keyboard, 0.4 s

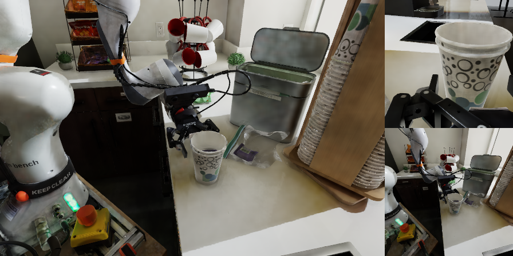R 28 350 419, 37 21 -91, -93 0 -38, 89. Camera 419, 0 55 84, 100 0 0

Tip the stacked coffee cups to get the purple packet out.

> d5 f3 s13 x1
